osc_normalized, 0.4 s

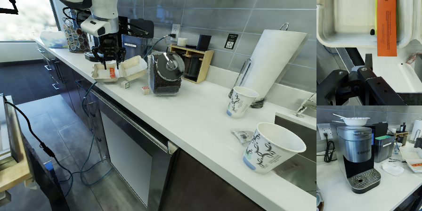R 493 -141 108, 15 28 -95, 89 -46 0, 52. Camera 202 -706 298, 64 54 -55, 68 -72 9

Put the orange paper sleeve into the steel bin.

[0.030, 0.045, -0.177, 0.007, 0.003, 0.008, -0.19]
